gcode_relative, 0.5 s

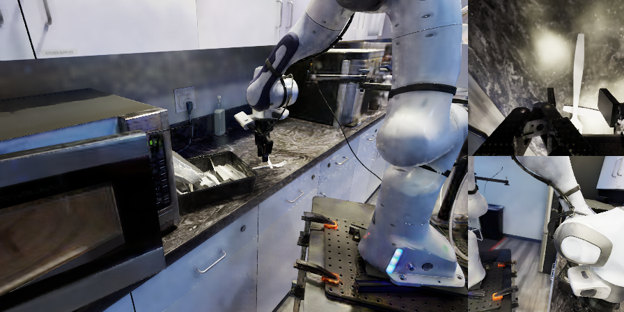R 400 -349 54, 0 2 -100, 52 -85 -1, 49. Camera 232 618 497, 26 -87 -41, -96 -28 -1

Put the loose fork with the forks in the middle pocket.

G91 G1 X-0.1 Y0.2 Z0.2
